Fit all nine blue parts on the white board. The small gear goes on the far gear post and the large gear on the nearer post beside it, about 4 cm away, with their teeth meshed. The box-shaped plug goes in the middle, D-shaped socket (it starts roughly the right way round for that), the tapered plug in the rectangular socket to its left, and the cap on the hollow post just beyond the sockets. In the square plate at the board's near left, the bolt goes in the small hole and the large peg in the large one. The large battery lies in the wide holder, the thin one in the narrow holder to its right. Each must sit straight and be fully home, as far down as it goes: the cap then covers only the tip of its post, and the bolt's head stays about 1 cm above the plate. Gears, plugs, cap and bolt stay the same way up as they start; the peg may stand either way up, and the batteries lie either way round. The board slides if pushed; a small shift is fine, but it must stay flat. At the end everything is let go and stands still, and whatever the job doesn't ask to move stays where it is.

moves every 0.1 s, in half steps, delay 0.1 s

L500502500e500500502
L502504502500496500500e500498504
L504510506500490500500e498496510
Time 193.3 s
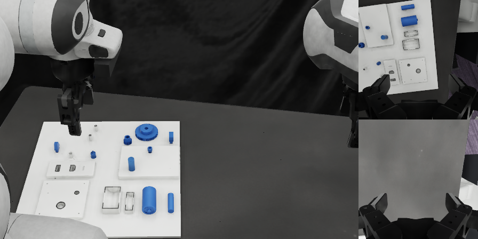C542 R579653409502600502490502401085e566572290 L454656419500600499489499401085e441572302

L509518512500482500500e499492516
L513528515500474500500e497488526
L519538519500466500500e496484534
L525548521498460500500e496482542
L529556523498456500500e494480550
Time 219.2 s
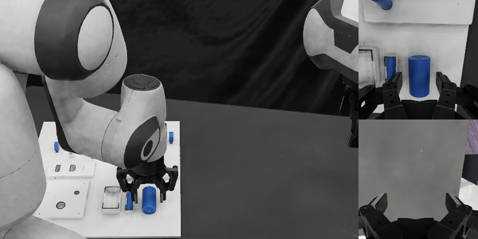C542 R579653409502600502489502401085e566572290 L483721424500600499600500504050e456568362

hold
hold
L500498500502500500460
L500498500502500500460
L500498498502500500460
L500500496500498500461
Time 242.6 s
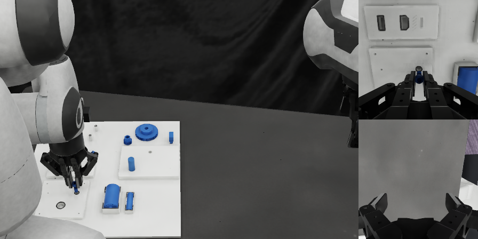C542 R579653409502600502489502401085e566572290 L439716431501600494600499501012e444566360

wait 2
L500504500
L500510500
L500514502
L500514502
L500510502
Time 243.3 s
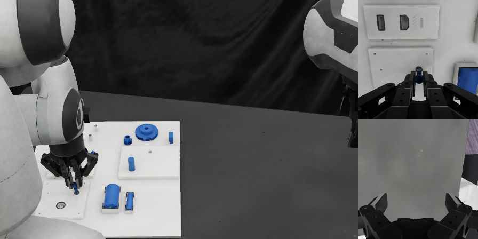C542 R579653409502600502489502401085e566572290 L439717431501600495600499501012e444566361

L500506502
L500502504
L500500504
L500500504
hold
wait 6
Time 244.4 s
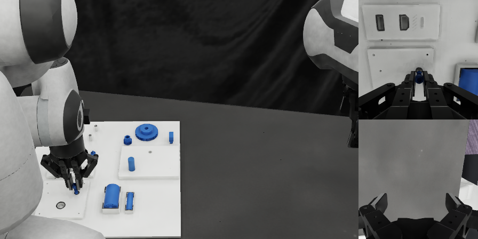C542 R579653409502600502489502401085e566572290 L439718431501600495600499501012e445567362

L500504500
L502504500498500500490
L502506500
L502506500
L502506500
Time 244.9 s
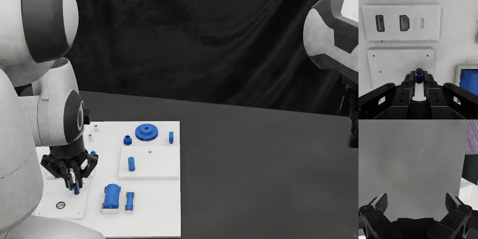C542 R579653409502600502489502401085e566572290 L439719432501600494600499501012e445567363

L502506500
L502506502
L502508502
L500508502
L500506502
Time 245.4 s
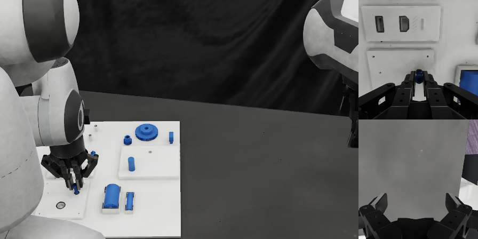C542 R579653409502600502489502401085e566572290 L439719432501600494600499501012e445567363

L500506504
L500504504
L500502506
L500500506
L500500508
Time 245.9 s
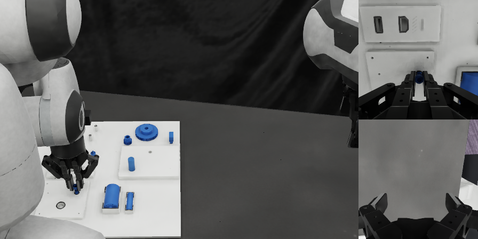C542 R579653409502600502489502401085e566572290 L439720432501600493600499501012e445568364

L500498508
L500502508504500502490
L500504506508500502490
L500508500512500501490
L500508496516500501490
L500506496514500501490
L500504498510500502490
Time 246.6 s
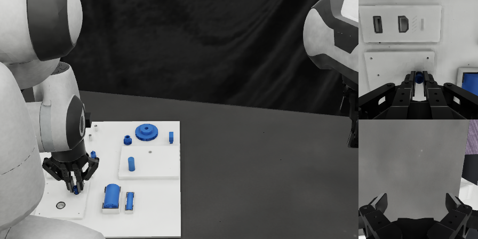C542 R579653409502600502489502401085e566572290 L439721432500600497600500501012e445568365

L500504498506500500490
L500504498
L500504498
L500504498
hold
